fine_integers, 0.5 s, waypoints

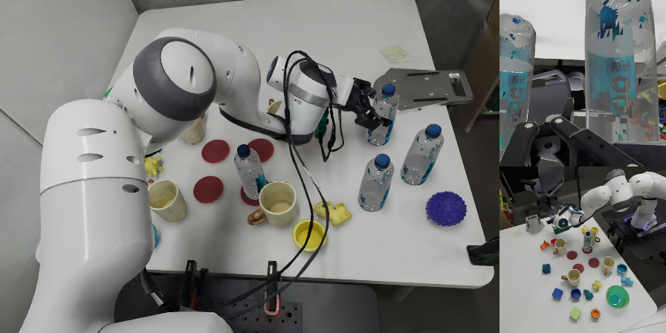R 651 -390 126, 5 -84 -55, 100 6 0, 88. Camera 16 -196 856, 53 18 -83, 8 -98 -17
65124,-38973,12556,15588,16632,-8469,8780

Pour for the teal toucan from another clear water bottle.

65096,-38791,12739,15559,16645,-8484,8780
